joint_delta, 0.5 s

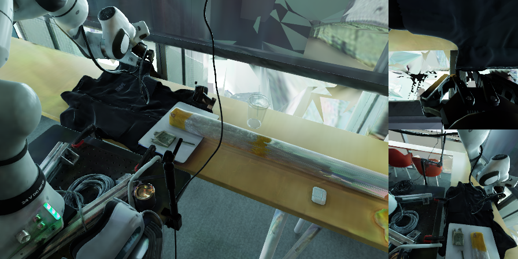R joints 32 56 -18 -90 15 179 11, 796 199 119, 59 0 -80, -1 100 0, 40. Camera -152 -544 745, 66 34 -67, 47 -89 0

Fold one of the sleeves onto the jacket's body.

R582351478255512571498460
